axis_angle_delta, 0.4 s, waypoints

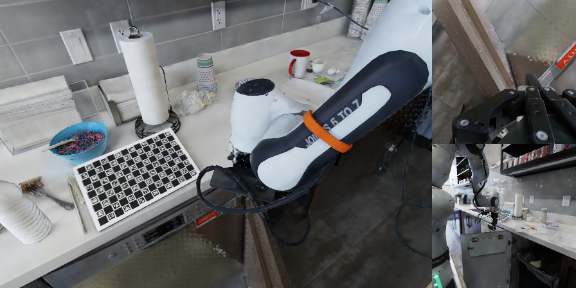R 483 258 -24, 3 3 -100, 78 63 4, 0. Camera 167 508 525, 66 -37 -65, -52 -85 -5

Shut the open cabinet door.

position: -1.3 1.0 -2.4; rotation: -0.65 0.75 0.05 0.7
